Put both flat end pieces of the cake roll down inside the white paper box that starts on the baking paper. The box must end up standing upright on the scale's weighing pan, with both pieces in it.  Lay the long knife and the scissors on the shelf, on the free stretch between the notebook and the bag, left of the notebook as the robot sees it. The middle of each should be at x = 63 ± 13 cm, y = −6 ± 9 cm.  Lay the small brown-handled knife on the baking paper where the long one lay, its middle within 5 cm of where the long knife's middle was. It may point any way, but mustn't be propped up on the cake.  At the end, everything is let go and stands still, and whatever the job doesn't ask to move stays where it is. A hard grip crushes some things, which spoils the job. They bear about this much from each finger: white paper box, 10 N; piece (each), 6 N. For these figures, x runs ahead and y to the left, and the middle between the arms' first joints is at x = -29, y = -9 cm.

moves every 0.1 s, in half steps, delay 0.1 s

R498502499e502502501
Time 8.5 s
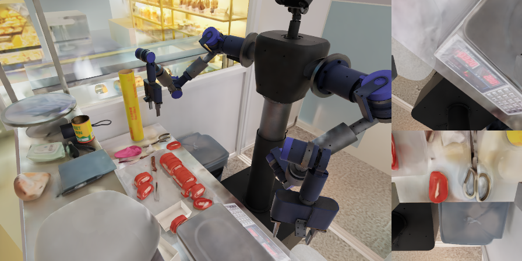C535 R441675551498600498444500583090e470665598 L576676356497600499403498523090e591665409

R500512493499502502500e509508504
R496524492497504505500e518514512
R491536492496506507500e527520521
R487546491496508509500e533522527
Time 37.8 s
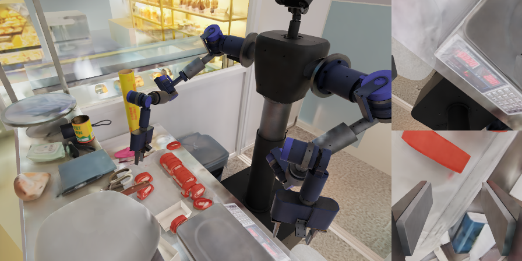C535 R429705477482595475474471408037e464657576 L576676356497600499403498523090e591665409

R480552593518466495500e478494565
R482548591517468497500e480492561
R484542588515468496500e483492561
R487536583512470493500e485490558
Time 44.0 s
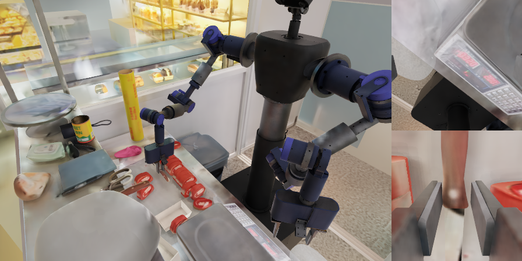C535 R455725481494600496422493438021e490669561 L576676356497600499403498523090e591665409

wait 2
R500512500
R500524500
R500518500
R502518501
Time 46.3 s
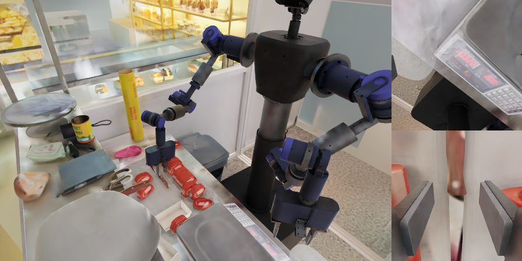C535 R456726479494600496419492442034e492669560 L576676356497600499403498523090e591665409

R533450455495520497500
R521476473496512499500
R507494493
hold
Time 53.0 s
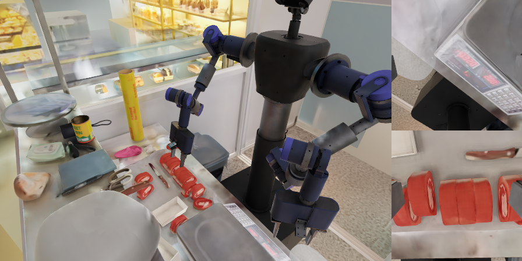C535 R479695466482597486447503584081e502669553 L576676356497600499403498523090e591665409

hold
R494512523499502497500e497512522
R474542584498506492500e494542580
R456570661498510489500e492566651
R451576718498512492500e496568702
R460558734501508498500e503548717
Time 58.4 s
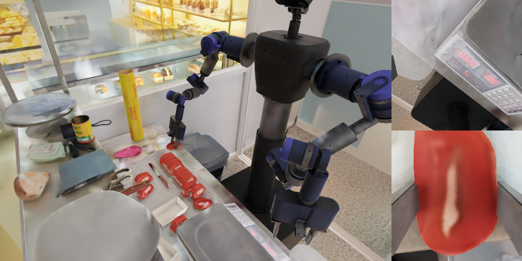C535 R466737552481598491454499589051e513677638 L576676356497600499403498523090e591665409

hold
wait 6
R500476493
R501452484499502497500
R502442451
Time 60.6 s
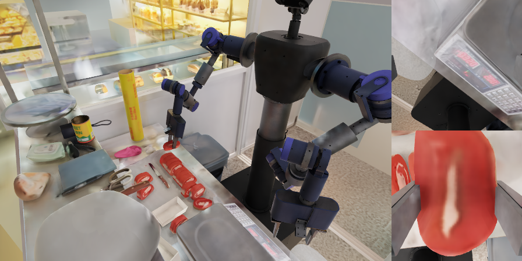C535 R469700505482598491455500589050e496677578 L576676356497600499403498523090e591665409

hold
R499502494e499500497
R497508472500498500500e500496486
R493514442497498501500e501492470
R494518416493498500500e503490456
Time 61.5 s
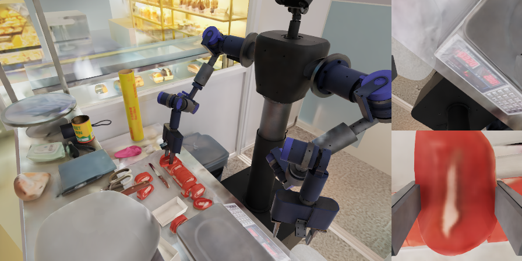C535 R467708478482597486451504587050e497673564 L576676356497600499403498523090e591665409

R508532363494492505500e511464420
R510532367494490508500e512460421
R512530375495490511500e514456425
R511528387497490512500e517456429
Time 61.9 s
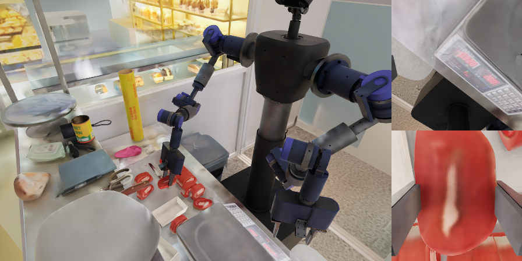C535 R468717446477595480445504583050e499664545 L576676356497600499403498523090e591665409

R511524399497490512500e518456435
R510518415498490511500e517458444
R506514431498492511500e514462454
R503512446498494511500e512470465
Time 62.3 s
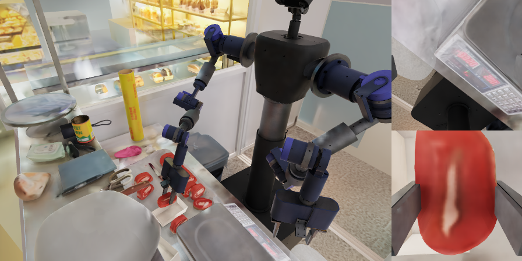C535 R469722429472593477440501580050e502656534 L576676356497600499403498523090e591665409

R504508462499494509500e511478473
R503502478499496504500e507488486
R500498493e502496494
hold
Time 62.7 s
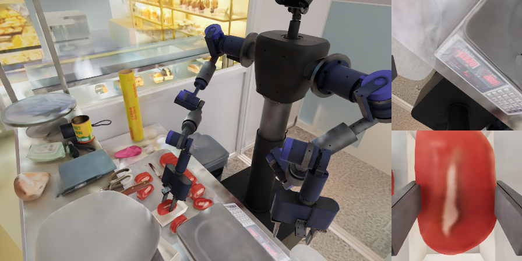C535 R470723422468591475437499578050e504652529 L576676356497600499403498523090e591665409

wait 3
R503508495
R507514490498498499500
R506514492
R503514495
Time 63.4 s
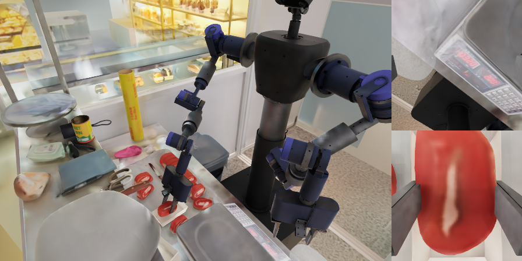C535 R470725421468591475437500578050e505652528 L576676356497600499403498523090e591665409

R501514498
R500512500
R500506500500500500509
R501500498500500500509
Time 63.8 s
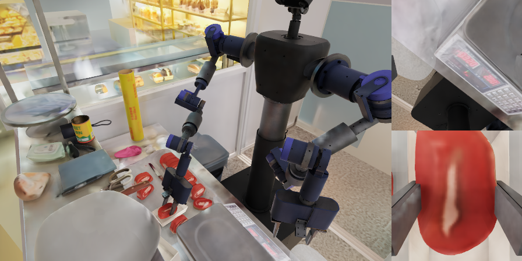C535 R470728421468591474437500577057e505651528 L576676356497600499403498523090e591665409

hold
hold
hold
hold
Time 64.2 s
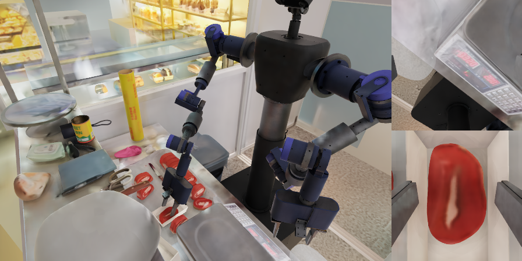C535 R470728421468591474437500577059e505651528 L576676356497600499403498523090e591665409

R499472504
R497444508
R481434538
R467432570
R461438582
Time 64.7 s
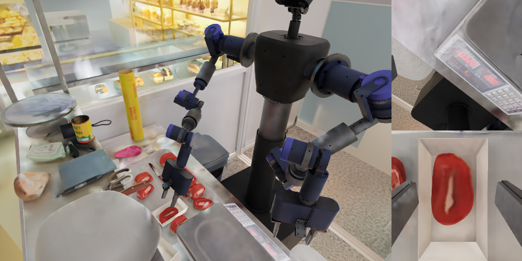C535 R469713428469591474436500577059e501655534 L576676356497600499403498523090e591665409

R461440582
R462440585
R462440585
R460440584
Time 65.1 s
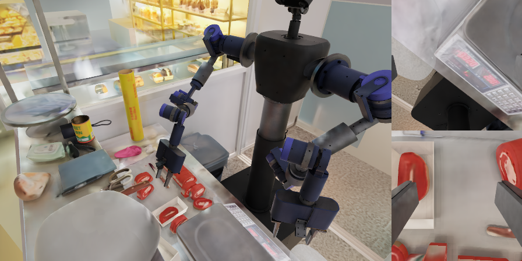C535 R461699445469591474436500577059e493661546 L576676356497600499403498523090e591665409

R461440582
R461440582
R463438583
R465446573
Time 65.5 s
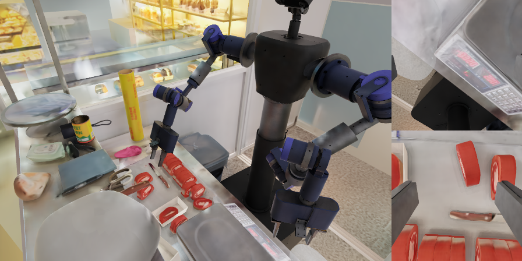C535 R454687461469591474436500577059e486663554 L576676356497600499403498523090e591665409

R470456562
R485478533
R494494508
hold
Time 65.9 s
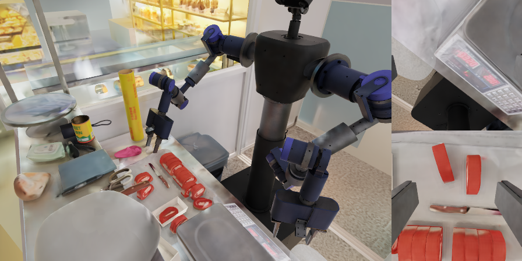C535 R449680472468591474437500577059e480662559 L576676356497600499403498523090e591665409

hold
L489498498497506501500e500500500
L458496494493524500500e500500500
L417494494486546500500e500498500
L377496506480566501500e502500501
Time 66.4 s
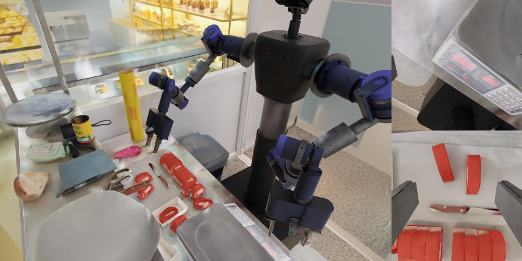C535 R449680472468591474437500577059e480662559 L569675355497600495407499536090e591664409

L346502531480582501500e502500501
L328514565481594499500e501498503
L323532605483600496500e499498504
L335554644487602494500e500496507
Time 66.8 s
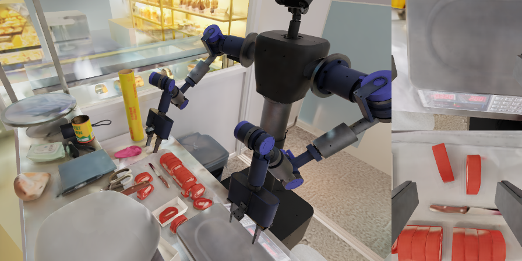C535 R449680472468591474437500577059e480662559 L529678369488598484457509590090e591664409

L362578672494600491500e499498509
L401602689500594486500e498496511
L440616689502584482500e498496511
L476618675505572482500e499496512
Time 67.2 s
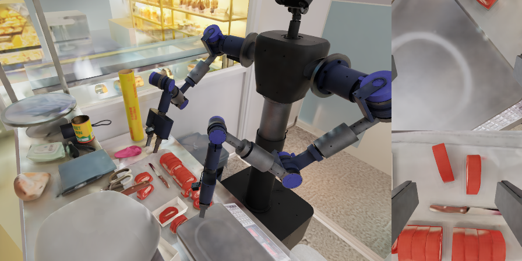C535 R449680472468591474437500577059e480662559 L507695403487599491521512597090e591663411

L504612650508560481500e499498512
L520598617507546483500e499498512
L523574581506530487500e500500507
L516542544504516493500e499500504
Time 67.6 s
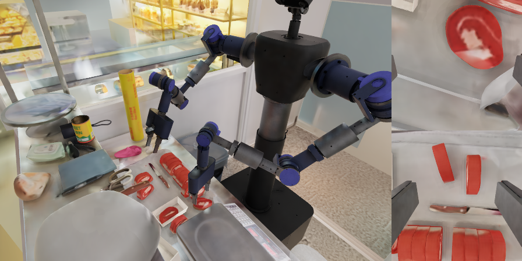C535 R449680472468591474437500577059e480662559 L508718433498600499559502580090e590663413

L506514516501506498500e501500503
hold
hold
hold
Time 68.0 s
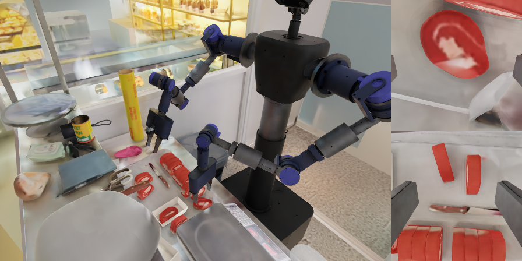C535 R449680472468591474437500577059e480662559 L509721437500600500563500577090e590663414

hold
L499512502
L496522502
L499518502
L500516500e495492479
L499520502e492490476
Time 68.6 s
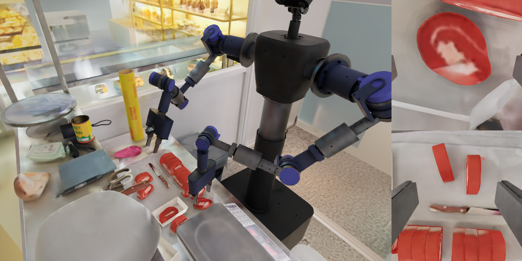C535 R449680472468591474437500577059e480662559 L509725438500600501564499577090e591663413

L498520496
L497516501
L497514501
L497514501e492492487
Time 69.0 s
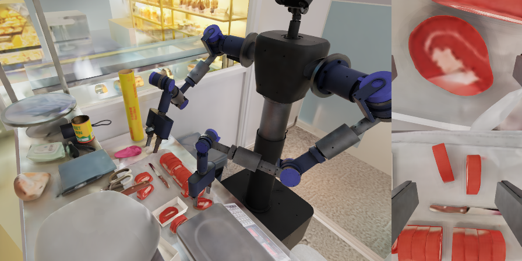C535 R449680472468591474437500577059e480662559 L508729438500600501563500577090e590662411

L499514502e492490483
L498510499
L498510499
L498508499
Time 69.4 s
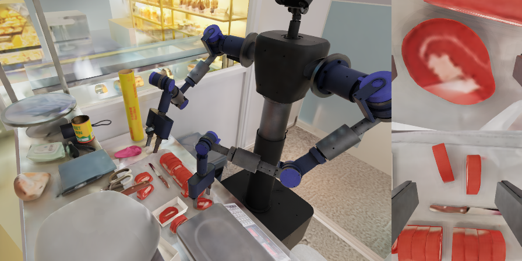C535 R449680472468591474437500577059e480662559 L508732438500600501564500577090e590661409

L500508500
L499508502e492490487
L499506502e490488483
L498504496
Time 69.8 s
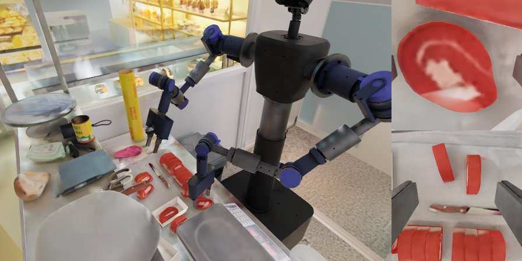C535 R449680472468591474437500577059e480662559 L508733439500600501564499577090e589661408

L498506499
L500506500
L500504500
L500504500e492490490
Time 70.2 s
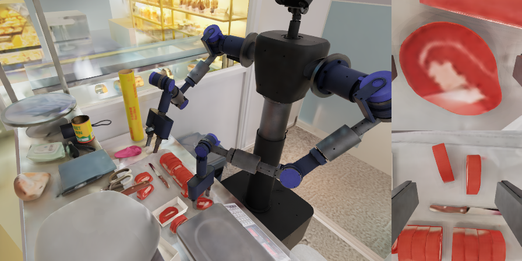C535 R449680472468591474437500577059e480662559 L508734438500600501564500577090e589660407

L500504500e491490489
L497504498
L498504499
L500504500
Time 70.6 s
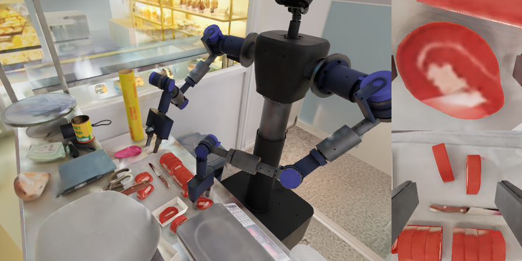C535 R449680472468591474437500577059e480662559 L508736438500600501564500577090e588659405

L499504502
L499504502e493490493
L500504500e492490490
L499504497
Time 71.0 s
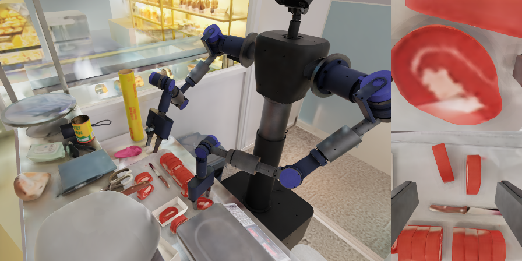C535 R449680472468591474437500577059e480662559 L508737439500600501564499577090e588659405

L498502499498500499479
L500500500498500499479
L500500500500500500494
L500500500
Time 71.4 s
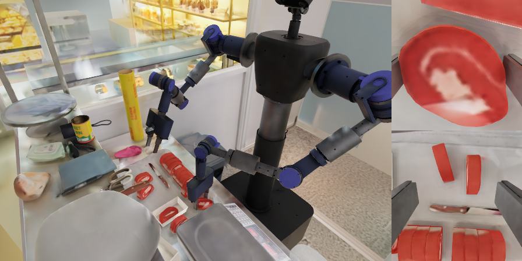C535 R449680472468591474437500577059e480662559 L507737438500600500563500577071e587658404

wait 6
L500478500
L499458502
L497436501
L495420497
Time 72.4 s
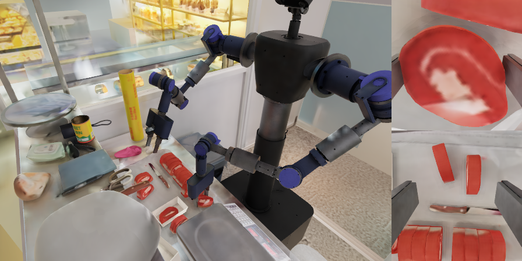C535 R449680472468591474437500577059e480662559 L508729439501600500564499577070e586656403

L483416493502494501500
L472418491501488503500
L463436487501484503500
L457454485501482503500e468460490
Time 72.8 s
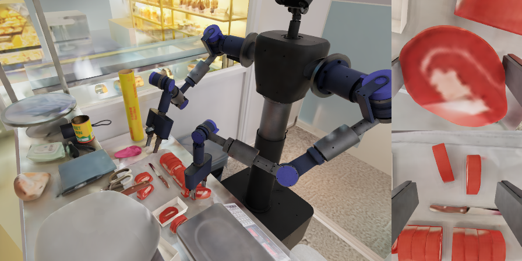C535 R449680472468591474437500577059e480662559 L503714437500600501559500581070e582652401

L474476492501490503500e481474489
L492492497
hold
hold
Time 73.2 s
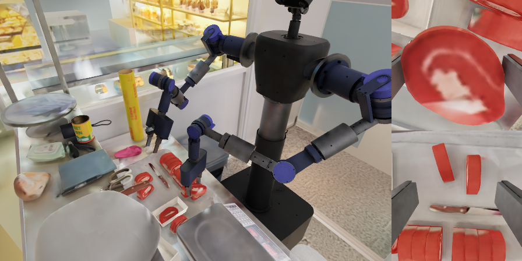C535 R449680472468591474437500577059e480662559 L499709436498600501554500584070e578647400

hold
hold
hold
hold
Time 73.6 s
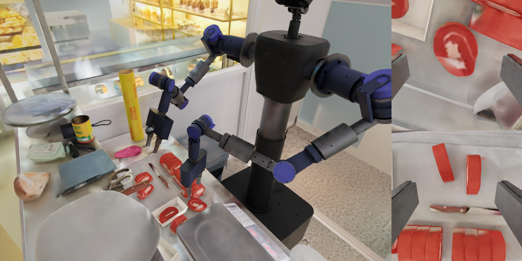C535 R449680472468591474437500577059e480662559 L499709436498600501554500584070e578647400

hold
hold
hold
L501512498502500504518
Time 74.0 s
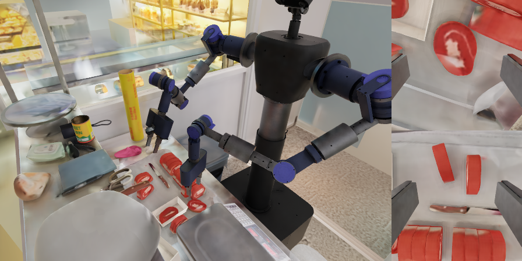C535 R449680472468591474437500577059e480662559 L499709436498600501554500584070e579648400

L504522498505498506518
L508526496505498506500
L505518496
L502516497502498504500
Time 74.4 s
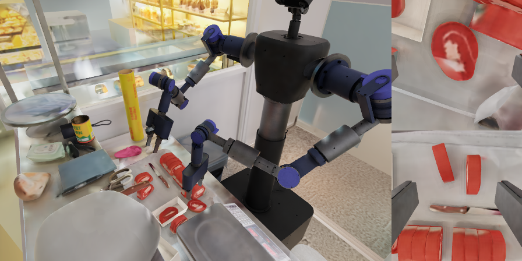C535 R449680472468591474437500577059e480662559 L500713435495600504553500585088e582651398

L501516498503498507500
L505518496504498505500
L505516496
L504514498502500504500
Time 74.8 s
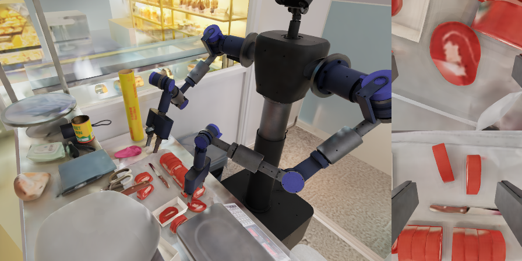C535 R449680472468591474437500577059e480662559 L501717434491599506552500585088e586655396

L503512499
L504512498502498504500
L501510498
L502510497502500501500
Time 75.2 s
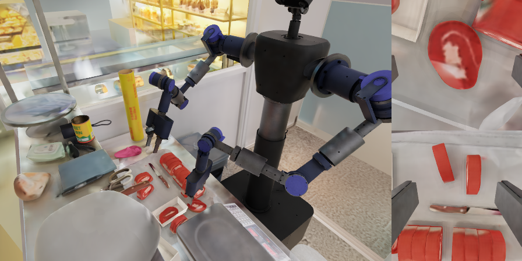C535 R449680472468591474437500577059e480662559 L501719434488599507552500585088e589657395

L501508498502500504500
L501508498502498504494
L503506499502498501494
L503506499
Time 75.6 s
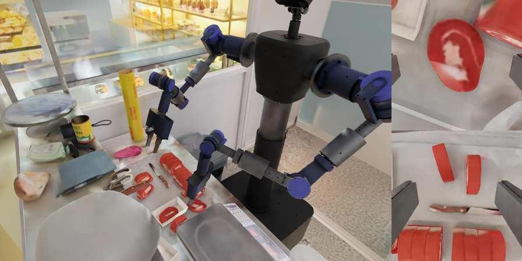C535 R449680472468591474437500577059e480662559 L501721434486599509551500586084e591659394

L501506498
L501504498501500503500
L500504500
L501506498
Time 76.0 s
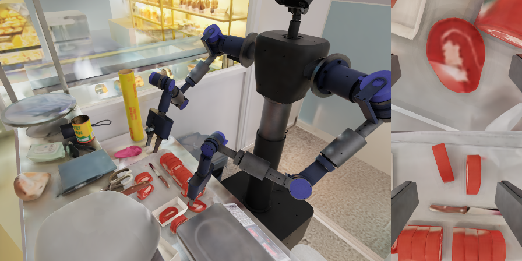C535 R449680472468591474437500577059e480662559 L502722433485598509551500586083e593659393

L501504498
L501504498502500501500
L500504500
L501506498
